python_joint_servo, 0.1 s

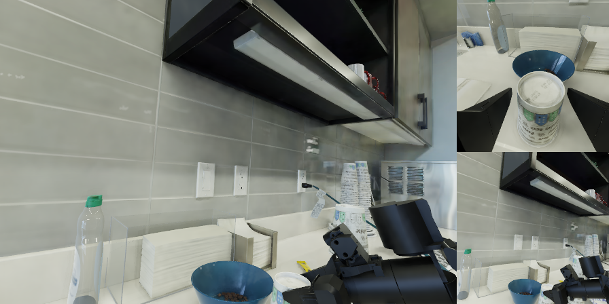R joints 13 100 66 14 0 0, 513 121 107, 91 21 -35, 23 -97 -1, 75. Camera 305 479 298, 75 -66 8, -66 -75 6
arm.servo_j([0.233, 1.747, 1.143, 0.241, 0.004, 0.007])
arm.gripper.move(0.075)

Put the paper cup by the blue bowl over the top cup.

arm.servo_j([0.233, 1.759, 1.144, 0.253, 0.003, 0.007])
